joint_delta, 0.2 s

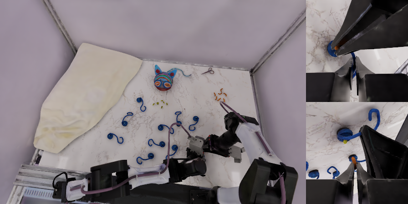R joints -10 94 58 -75 -15 94, 206 -259 73, -29 32 -90, -91 21 36, 5. L joints -77 131 87 10 -22 -52, 170 -269 38, 53 -66 -53, -40 -75 53, 5. Camera 54 -30 864, 44 2 -90, 6 -100 1

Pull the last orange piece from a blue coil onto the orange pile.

R478530581478530511495 L500500500500500500495
